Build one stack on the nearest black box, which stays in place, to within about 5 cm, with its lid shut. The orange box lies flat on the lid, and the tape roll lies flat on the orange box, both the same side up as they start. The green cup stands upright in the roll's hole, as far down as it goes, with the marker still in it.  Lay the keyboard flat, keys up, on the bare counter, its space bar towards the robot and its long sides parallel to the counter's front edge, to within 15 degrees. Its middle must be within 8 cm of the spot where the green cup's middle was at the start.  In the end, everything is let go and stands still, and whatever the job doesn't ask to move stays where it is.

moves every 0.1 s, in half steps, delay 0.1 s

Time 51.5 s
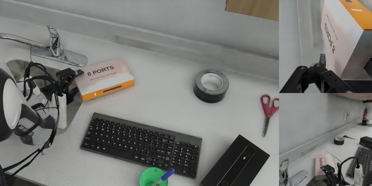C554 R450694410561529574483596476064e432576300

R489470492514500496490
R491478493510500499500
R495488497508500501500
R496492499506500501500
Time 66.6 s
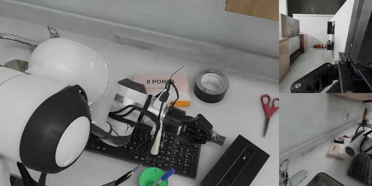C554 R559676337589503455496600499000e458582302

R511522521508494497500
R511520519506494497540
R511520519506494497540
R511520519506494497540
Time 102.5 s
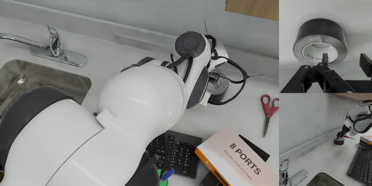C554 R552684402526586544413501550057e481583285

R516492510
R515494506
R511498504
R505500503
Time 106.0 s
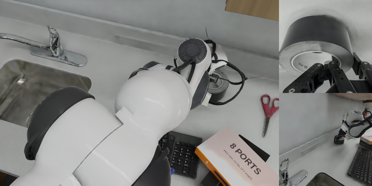C554 R556693410526585547413500549026e486592291

R484470486
R486474488
R486474490
R489476492
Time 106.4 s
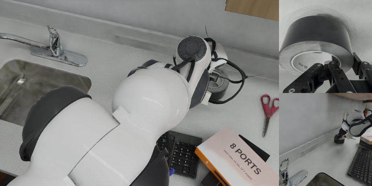C554 R555691409526585546413500549026e485590290

R491482493
R495490495
hold
hold
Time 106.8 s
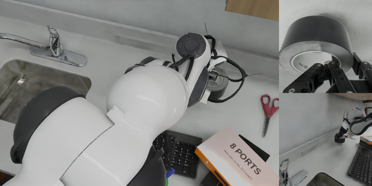C554 R554688408526585546413500549026e484588289

R502504502
R503502504
R503502506
R503502506
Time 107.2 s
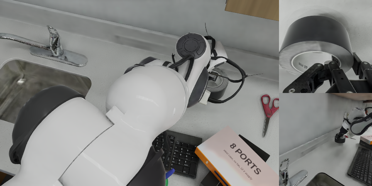C554 R554688407525585546413500549026e484588289

R503502506
R503502506
R503502506
R503502506
R500472476502514500490
R498442444502528500490
R495414412502540498490
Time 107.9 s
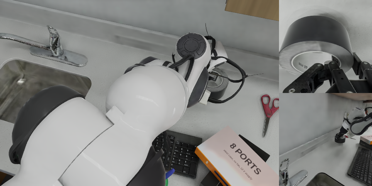C554 R554688407526585546413499550026e482586288

R487394389500546498490
R480386378500550498490
R475388370498552500490
R475408370498546500490
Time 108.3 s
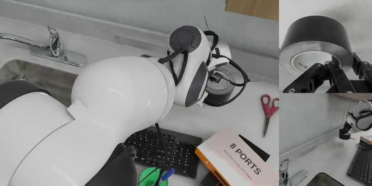C554 R555674396535584541425499566026e473577283

R477424376498538500490
R483442385498532500490
R489462386498524500490
R493472388500518500490
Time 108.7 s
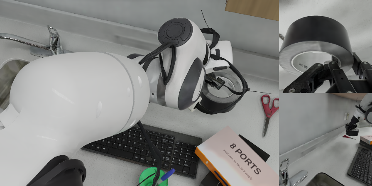C554 R554663380541585534437500577026e461568275

R496480391500514502490
R500486391500508500490
R504490390
R507492398502498498490
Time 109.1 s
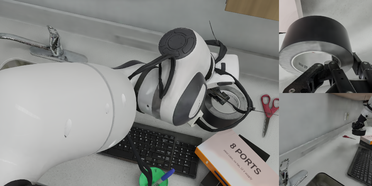C554 R555661366542586530442500581026e455564269

R509492398
R509492398501496496490
R508490402501496494490
R507490400501496494490
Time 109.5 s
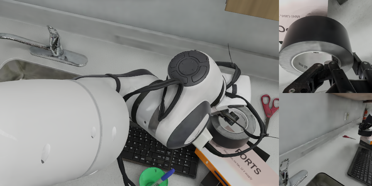C554 R557662352541586531441499581026e450562264

R508490404501496496490
R507488412
R504488431
R500496447501498494490
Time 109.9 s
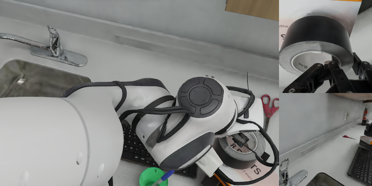C554 R560663338540586531440499580026e447561261

R498504462501498494490
R500508470
R500508474
R501506478
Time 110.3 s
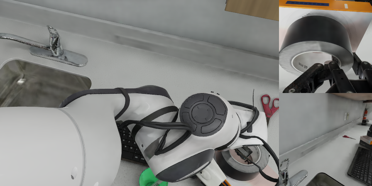C554 R560664332541586531439500579026e446560259

R500500486
R501500492
R502504498
R502506498
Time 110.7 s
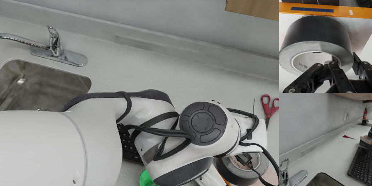C554 R560666330541586531439500579026e446560259

R504508499
R506506499
R506502501
R508498501
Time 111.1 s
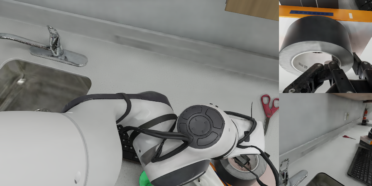C554 R559668330541586532439500579026e446561259

R508496501
R508496501
R508496501
R506498501
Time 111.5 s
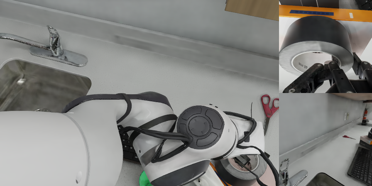C554 R560668330541585532439500579026e446561259

hold
hold
hold
hold
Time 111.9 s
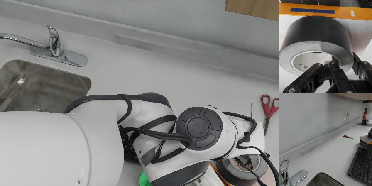C554 R560668330542585532439500579026e447561259

hold
R500500498500500500521
R500500498500500500521
R498500500500500502521
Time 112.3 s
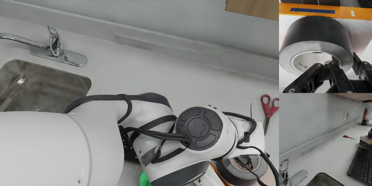C554 R560667330543585532439501579029e447561259

R496502499500500502515
R496502501500500502507
hold
hold
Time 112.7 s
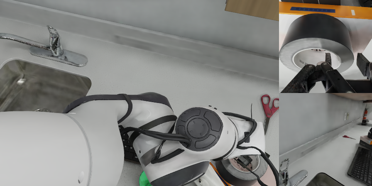C554 R560667330543584533439500579047e447561259

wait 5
R498490498
R498476498
R500454498
R500434498
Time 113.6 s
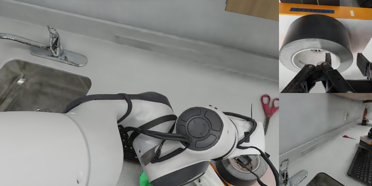C554 R560667330542585533439500579047e446560259

R502420498
R501416496
R457438482485496506500
R410464467470488515500
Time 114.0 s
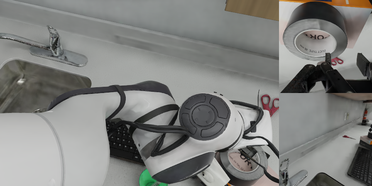C554 R559657331541585533437500578047e441560255

R366490455457484521493
R341504449449480522493
R329514441445480522490
R327520437442480521500
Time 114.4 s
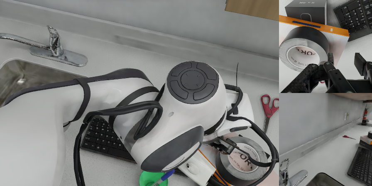C554 R540656327526595519427506568039e431559250

R334534442448482516495
R339546451455486513500
R367560463470492504500
R395570471481498497500
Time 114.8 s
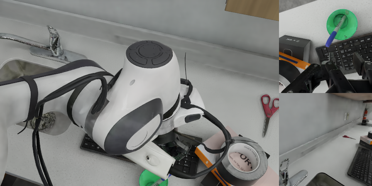C554 R513662321512599497418511556034e421561246

R430558478489504494500
R455546482495506491500
R485522492500506488500
R502508498502506488500
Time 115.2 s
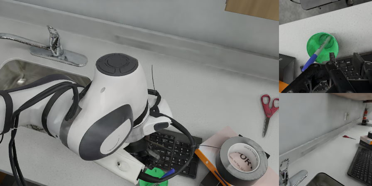C554 R499671318509599491416513553034e417562243

R508500501502506490500
R510496502502506490500
R510496502500506490500
R510496502500506490500
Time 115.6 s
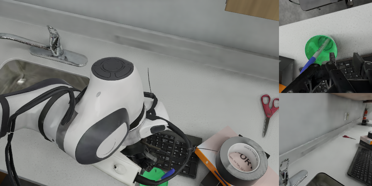C554 R499672318510599491416513553034e416562242

R510498500500504490500
R510498499499504492500
R508500497
R507500495
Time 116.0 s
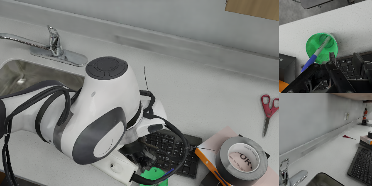C554 R499672318513599491418516555034e415562242

R506500497
R504500497
hold
hold
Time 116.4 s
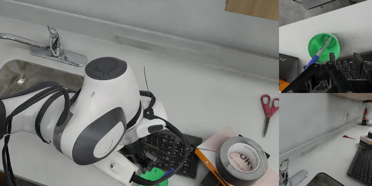C554 R500672318514599491419517556034e415562242

hold
R506530499
R512558496
R512566496
R510576497
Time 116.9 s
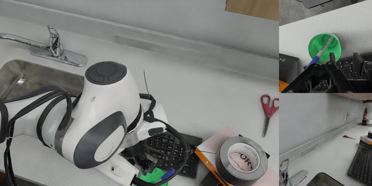C554 R501675317515598491418517555034e416562243

R510578499
R508558501
R507548503
R507538503
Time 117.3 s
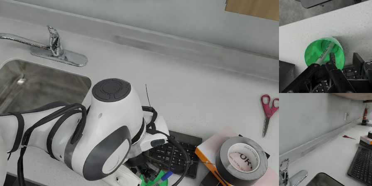C554 R502684316515598491418517555034e421560248

R505526503500500502466
R503518504500500502466
R503512504500500502468
R503508504500500502477
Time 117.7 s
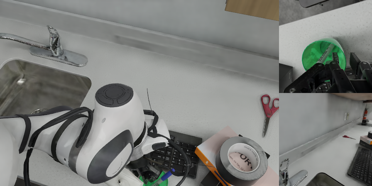C554 R502688316514599491418517555019e423560250

R502506502500500502485
R502506502500500502494
R502506502
R502506502
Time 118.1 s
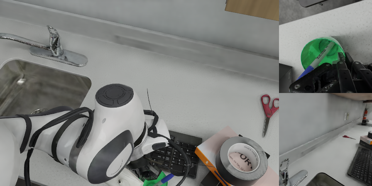C554 R502688316514599491418517555004e424560250

R502504502
R502504502
R500504500
R500504500
R498504500
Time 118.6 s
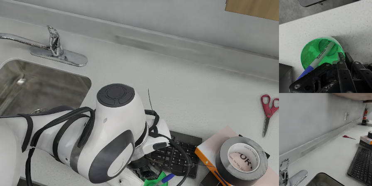C554 R503688317514599491418517555004e424560250

R498470500
R498434498
R496436499
R492442499
R486456498
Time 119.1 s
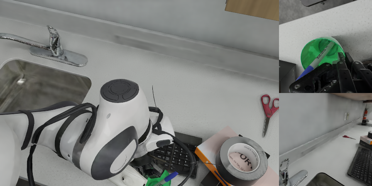C554 R505684317514599491419517556004e424560249

R481468497
R481474497
R484476498
R490482500
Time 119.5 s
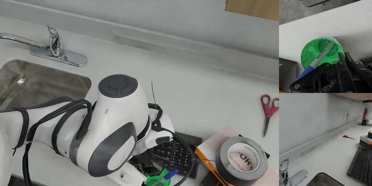C554 R504681317514599491418517555004e422560247

R494490499
hold
R500504498
R500508498
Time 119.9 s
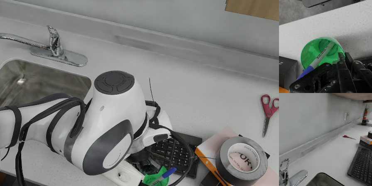C554 R503679317514599492418516555004e419561245

R500508498
R500506500
R500506500
R502504502
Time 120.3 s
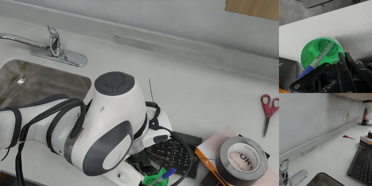C554 R502679316513599491418516555004e419561245

R502504502
R503502504
R503502504
R503502504
R503502504
R503500504
R505500503
R503500504
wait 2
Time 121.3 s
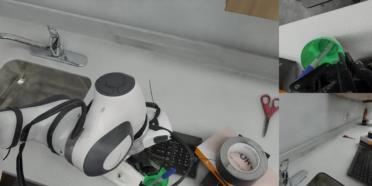C554 R502680316513599491418516555004e420561246

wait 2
R508476501
R514454502
R526416500
R532386495
R536366495
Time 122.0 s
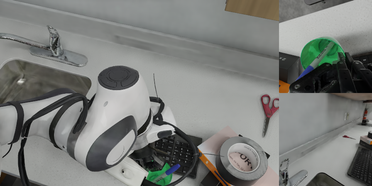C554 R505674318514599492418516555004e420561245

R537358492
R548364495496496501496
R560374495496492503496
R584400495494488503496
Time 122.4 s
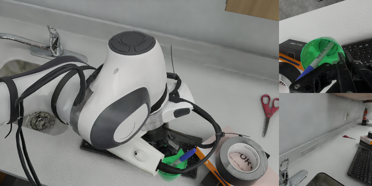C554 R512655319515599494418516555004e418561243

R607424498494482503496
R628460501492478503496
R638484504490476503496
R645500507490474503496
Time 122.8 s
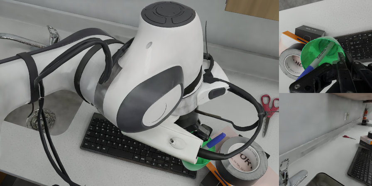C554 R527643320516599496414516548004e425560246

R647506512490472503496
R638506514492474501496
R623506514494476499496
R595502510494482499496
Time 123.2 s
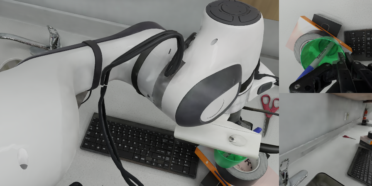C554 R546643321515599496408515537004e439560254

R570500508494486499496
R543496506496490499496
R525494502496492499496
R512492498496496499496
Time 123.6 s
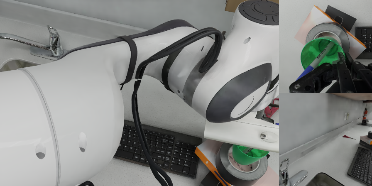C554 R556645322515599496406515532004e447561259

R507492495
R505494495
R503496493
R503496493
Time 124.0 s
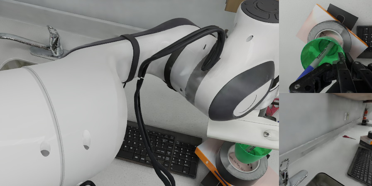C554 R557644323516599496406516531004e447561259

R501498494
R499500496
hold
hold
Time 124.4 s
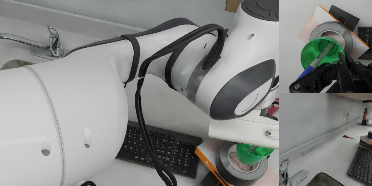C554 R557644322516599495406517530004e447561260

hold
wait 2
R501520504
R503540508
R503558508
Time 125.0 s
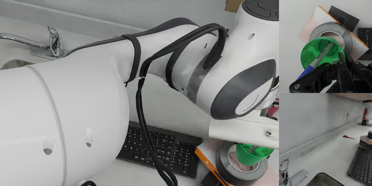C554 R557645322515599494406516530004e448561260

R503564508
R503558506
R501548504
R501538504503500495496
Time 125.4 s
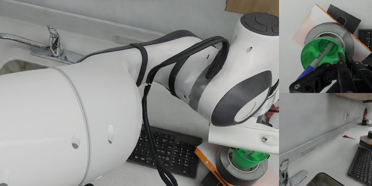C554 R558653322513599493405515529004e451562262

R498532502505502495496
R498528502505502495496
R498526502505502495496
R498520502503502495496
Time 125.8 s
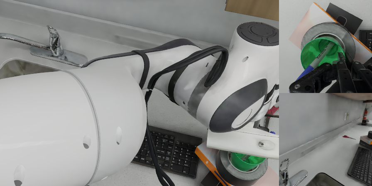C554 R558657323514599494405515529004e452562262

R500520502503502495496
R500522502503502495496
R500520502503502495496
R500516502503504495522
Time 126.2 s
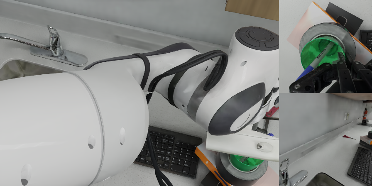C554 R558659323513599494405515528004e452562263

R500510502505504495522
R500506502505504495521
R498506502505504495513
R498506502503504495505
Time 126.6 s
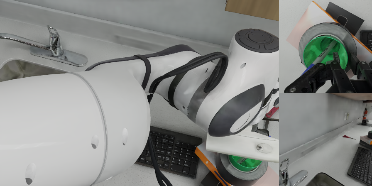C554 R558660323514599494405515528023e453562263

R496506501503504495500
R496502499
R493498497
R493494497
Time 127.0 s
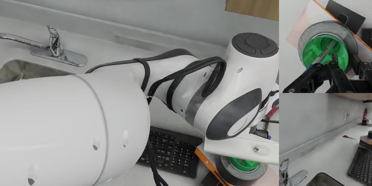C554 R558661323515599495406516530026e452562263

R495494497
R498496498
hold
hold
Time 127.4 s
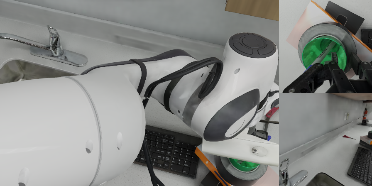C554 R557661323516599495406517530026e451562262

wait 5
R500488502
R498476502
R496454503
R492436503
R479426505
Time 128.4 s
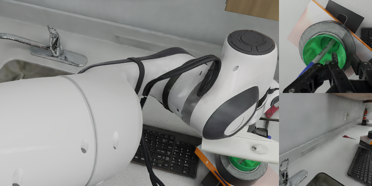C554 R557658323517598496406517530026e450562261

R465424507
R421472524499500506509
R383520540500498510509
R352562550500498512515
